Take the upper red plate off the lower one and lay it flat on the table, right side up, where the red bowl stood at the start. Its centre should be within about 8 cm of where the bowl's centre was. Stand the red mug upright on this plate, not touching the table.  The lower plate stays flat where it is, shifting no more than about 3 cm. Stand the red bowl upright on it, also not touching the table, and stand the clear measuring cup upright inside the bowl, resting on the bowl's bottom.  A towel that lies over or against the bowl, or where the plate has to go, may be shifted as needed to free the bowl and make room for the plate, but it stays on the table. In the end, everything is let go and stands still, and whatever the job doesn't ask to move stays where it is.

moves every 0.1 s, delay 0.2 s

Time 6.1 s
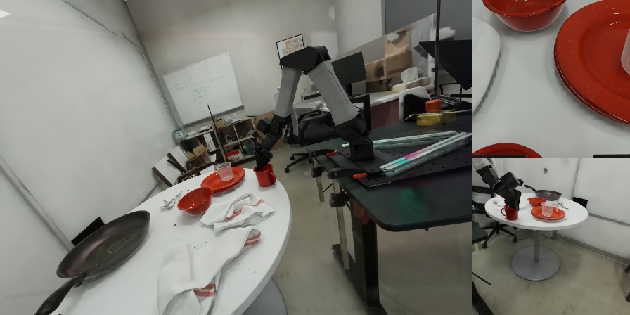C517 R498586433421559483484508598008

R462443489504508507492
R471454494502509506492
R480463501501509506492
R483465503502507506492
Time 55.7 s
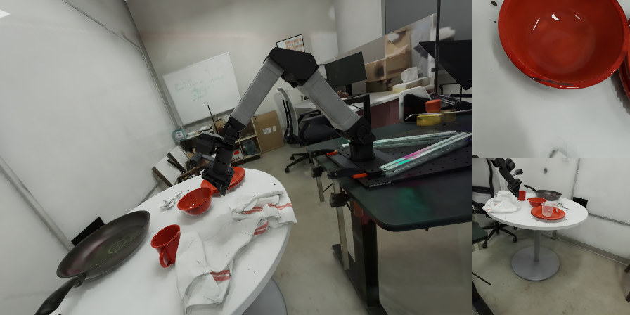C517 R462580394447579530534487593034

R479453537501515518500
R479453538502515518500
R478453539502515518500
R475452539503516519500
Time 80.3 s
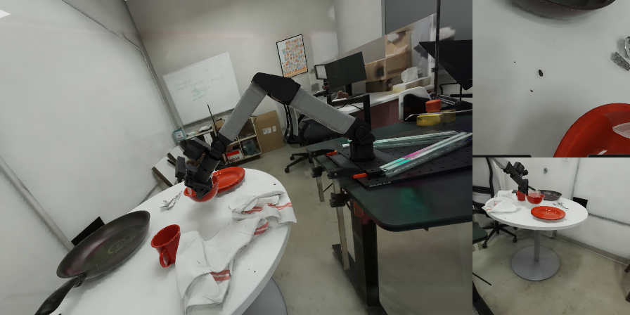C517 R433580397426566510483467593006

R506482500502503502495
R505481500502502502495
R503480500502502503495
R499479499502501504495
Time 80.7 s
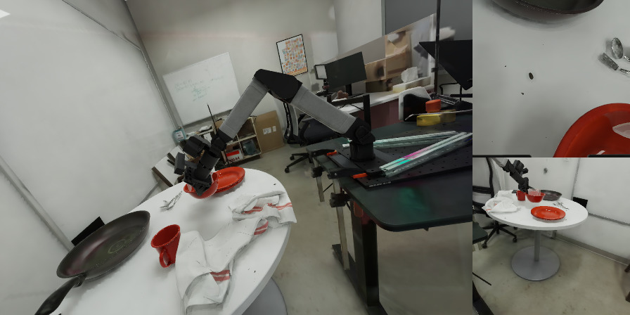C517 R434578398426566513486467593006

R498483500501501503495
R499493500
hold
R500505501
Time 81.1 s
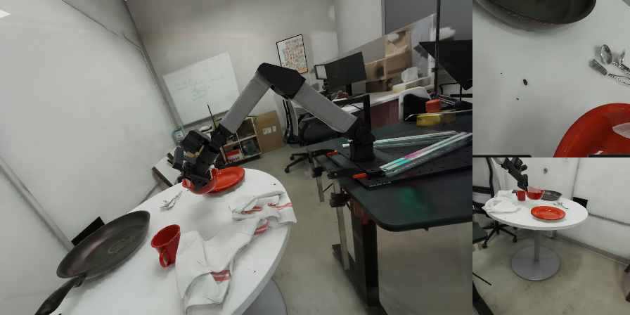C517 R435572398424563515489465593006

R500505500
R500505500
R500504500
R500504500
R500504500
R500504500
R500504500
R500504500
R511504506500507500495
R523505512500514500495
R534506518500521499495
R536496520501525501495
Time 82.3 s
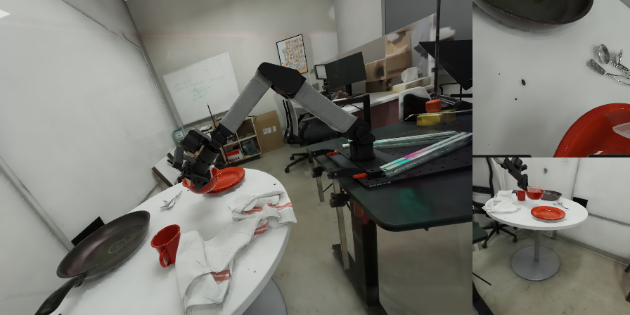C517 R436574398425564517491465593006

R532483521501527505495
R531477522502527507495
R532479521502528507495
R535485521502528505495
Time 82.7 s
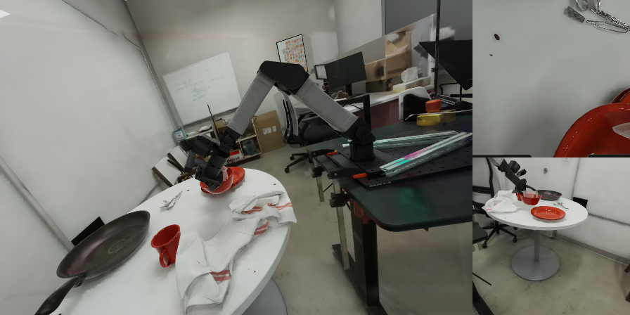C517 R448579404434567533510465593006

R537489521502528504495
R539492521502528503495
R538491522502528504495
R538490522502528505495
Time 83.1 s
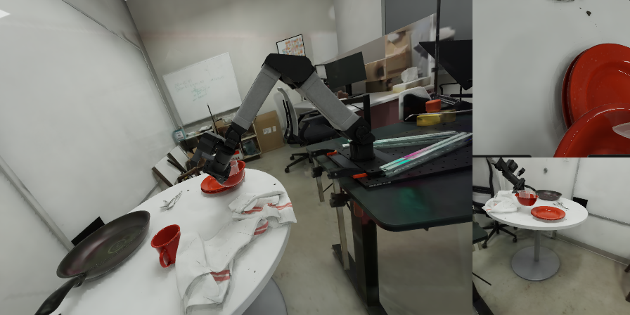C517 R461578410446566552537463585006

R538490523502528505495
R538490524503528505495
R538494526503529505495
R538497528503530505495
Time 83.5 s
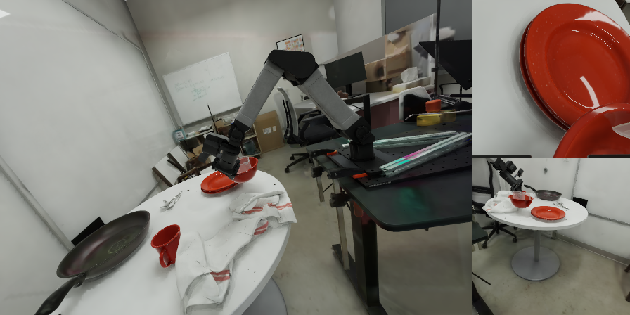C517 R471578414459566563554462575006

R533508526503527505495
R526516522504523506495
R519517516503517504495
R516524511502511500495
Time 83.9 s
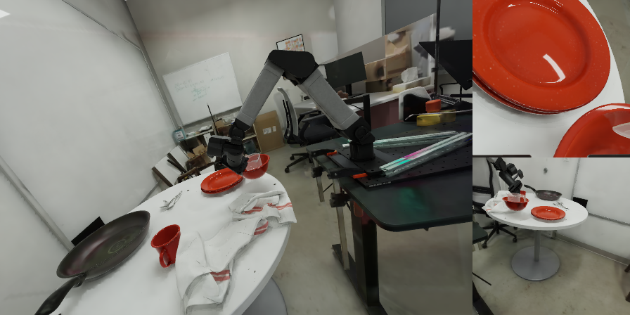C517 R481579421476564573574464556006

R513530509502507498495
R513533509502504496495
R513531508502503496495
R513524508502503495495
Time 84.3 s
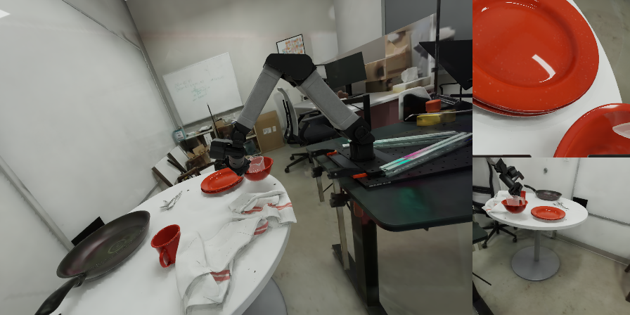C517 R482584422478562575579467551006

R512520508502503495495
R511519508502503496495
R510520509502502496495
R511521508502502496495
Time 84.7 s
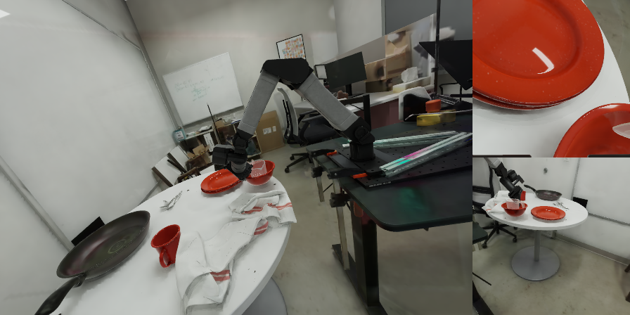C517 R482587422479563575579466551006

R513522508502502495495
R514521508502502494495
R513517508502502495495
R513514508502502495495
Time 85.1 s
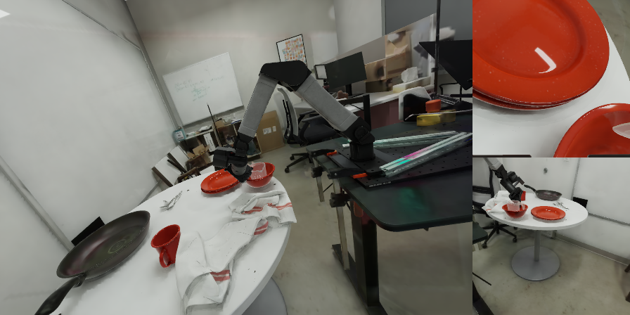C517 R482590422478562575580467550006

R512512508502502495495
R512512508502502495495
R512512508502502495495
R511510506501502496495
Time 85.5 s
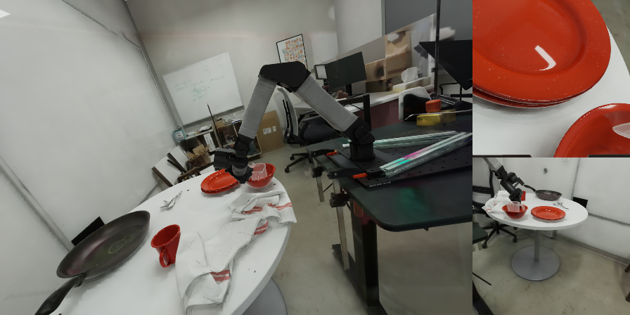C517 R482591422479562575580467550006

R507506503501501497495
R503502501
R502502500
R501502499
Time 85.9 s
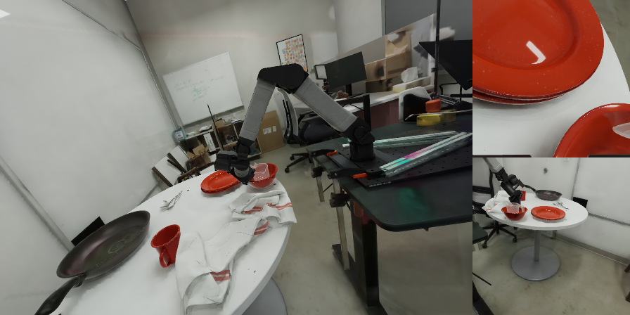C517 R485593424482562577580464548006

R501502499
R501502499
R500502499
R500502499
R500502499
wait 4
R500499499
R500497499
R500497499499500500533
R500497499499500500533
R499497499499500500527
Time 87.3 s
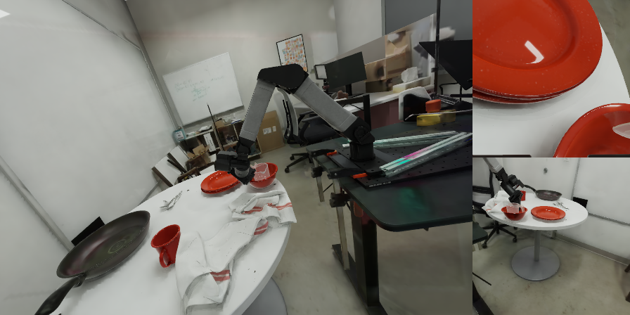C517 R485593424483561577579463548011

R499497499499500501505
R498497499
R498497499
R498497499
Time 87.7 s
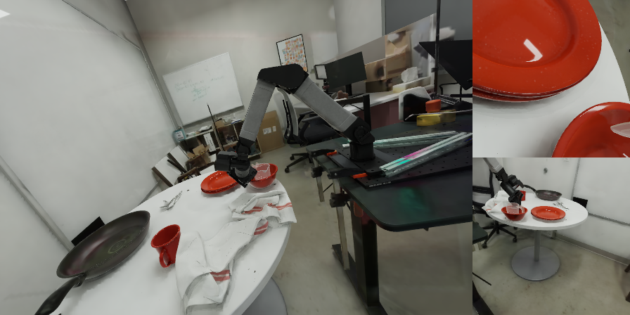C517 R486593424483561577579462548039

R498497499
R497489499
R496481499
R491469497
R482457497500500506500
R473446496501500510500
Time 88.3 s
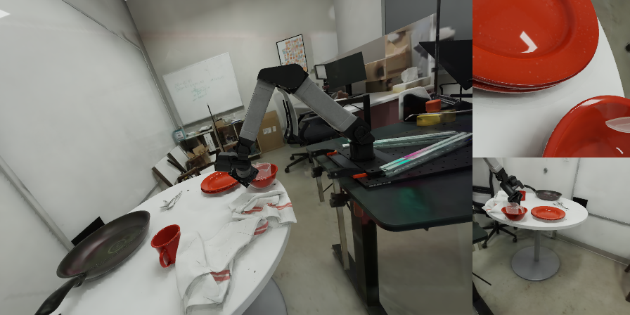C517 R489594424487563577577457548038

R468441494501500512500
R473446500495500517500
R478452504489499521500
R484461510484499523500
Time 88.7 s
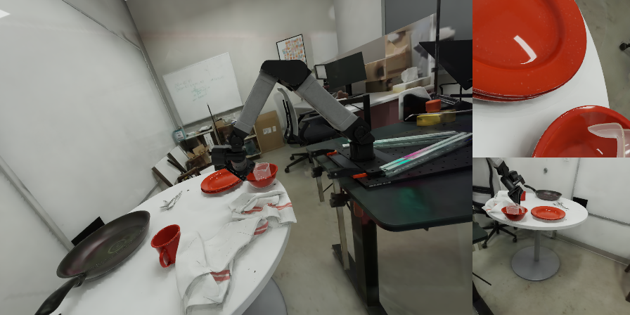C517 R487584424488564576576457548038

R491470518481499523500
R498483520480497519500
R499491517479495517500
R497494514479494518500
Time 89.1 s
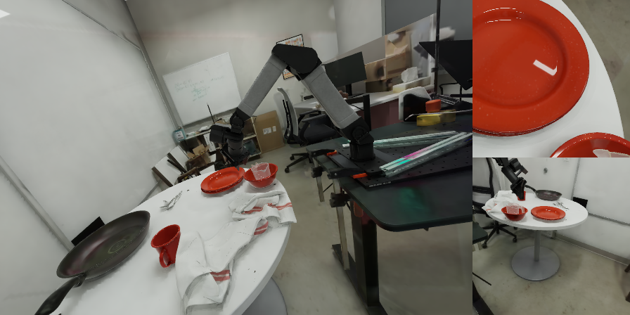C517 R482573429475570567585483550038

R495492514479493519500
R495490514479493520500
R494489514479493521500
R494489513480493521500
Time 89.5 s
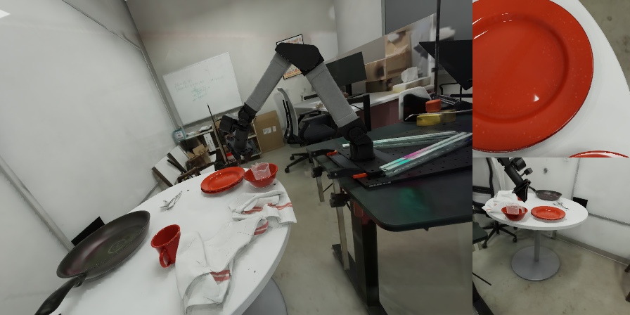C517 R484575438463577551586508550038

R493490513480493521500
R493492512480493521500
R493496512479494521500
R493502512478494520500
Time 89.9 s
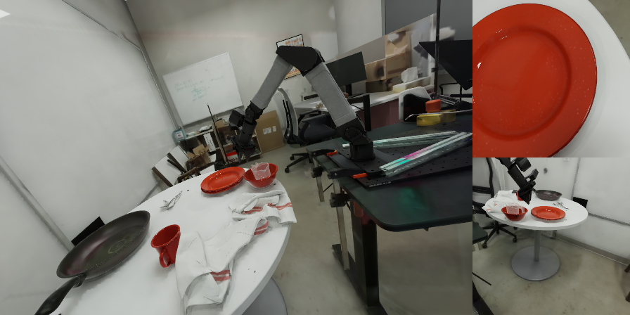C517 R484574447448577536582534547038

R493506513477494520500
R490502515478495521500
R487495519480496522500
R486491520480496523500
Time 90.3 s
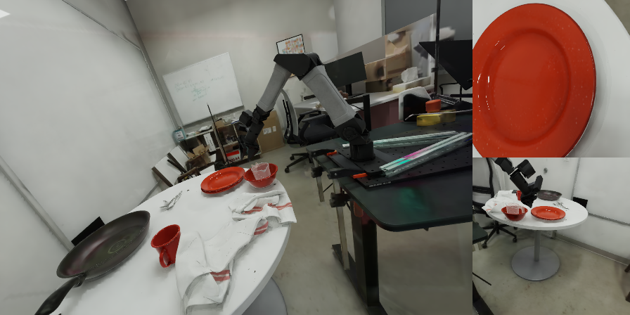C517 R486578453434573518573557538038

R488493521480496523500
R490497520479496522500
R492499518479496521500
R492501517479496521500
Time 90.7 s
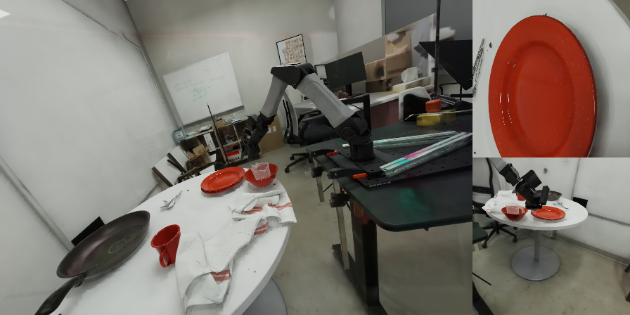C517 R484580461420560505559577525038

R492502516479496521500
R492506513483497516500
R493509508487497511500
R493509506492497507500
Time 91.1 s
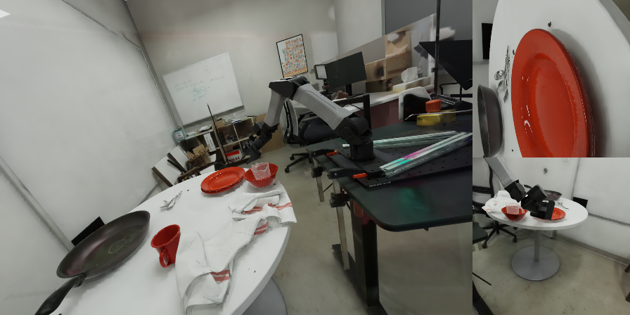C517 R483585468409541493541591507038

R493506507496498505500
R495501507499499504500
R495501507500500504500
R495503507501500503500
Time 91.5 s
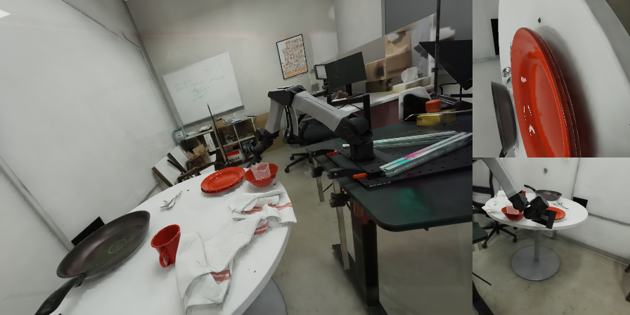C517 R482589468408537488537593500038

R496506507
R496508506
R495507506
R495506506
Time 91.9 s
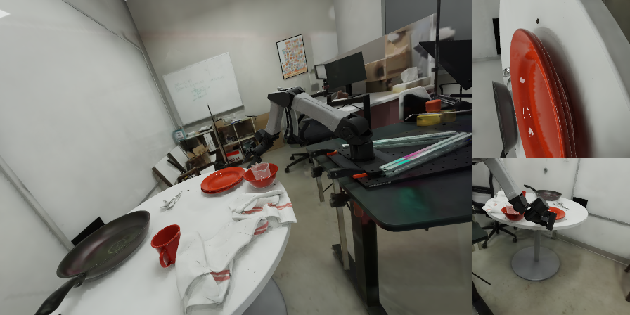C517 R482591469407536488536593500038

R495503506
R495500506
R495498506
R495498506
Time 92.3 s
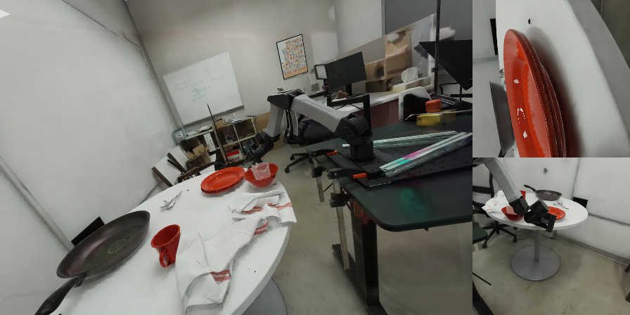C517 R482593469408536488536593500038

R495498506
R495498506
R496499504
R498500501
hold
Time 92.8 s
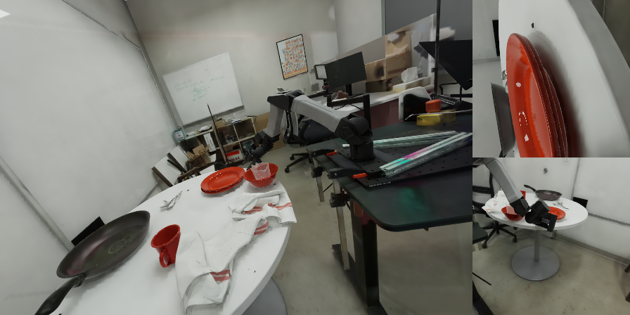C517 R481593470407535488535594501038

hold
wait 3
R498500498500499500489
R497500497500499500489
R495500495
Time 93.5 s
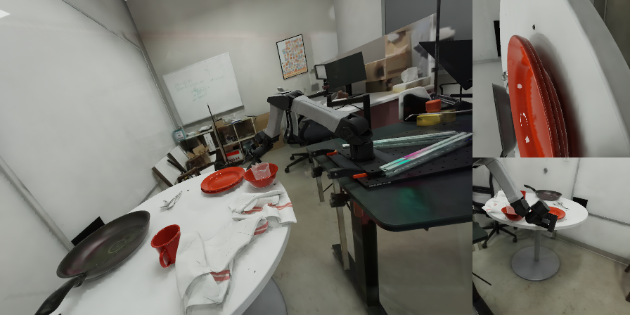C517 R481593470407534488535594501033

R494500492500498500500
R492500489
R490501486499496499500
R491501487499497499500
